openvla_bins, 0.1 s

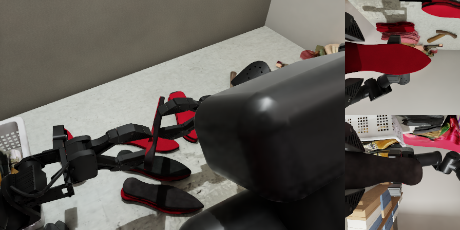R -33 20 679, -92 17 -36, 12 -75 -66, 65. L -56 65 618, 92 -17 35, 11 -74 -66, 69. Camera 766, 0 -68 -73

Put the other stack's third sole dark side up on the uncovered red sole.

133 128 128 123 134 128 58 125 127 128 128 128 128 163
